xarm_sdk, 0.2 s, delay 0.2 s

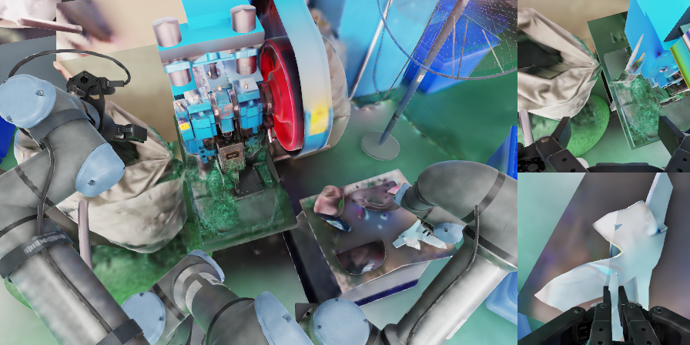R 381 -694 -105, 1 0 -100, 70 71 0, 9. L 370 288 463, 48 -2 -88, 0 -100 3, 88. Camera -96 -47 1053, 54 1 -84, 2 -100 0
right.set_servo_cartesian([380.6, -694.3, -104.8, 179.8, 0.5, 135.3])
right.set_gripper_position(88)
left.set_servo_cartesian([370.5, 288.4, 463.1, 178.3, -28.6, 1.1])
left.set_gripper_position(849)

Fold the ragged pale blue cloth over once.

right.set_servo_cartesian([379.3, -695.2, -107.7, 179.8, 0.5, 135.3])
right.set_gripper_position(0)
left.set_gripper_position(850)
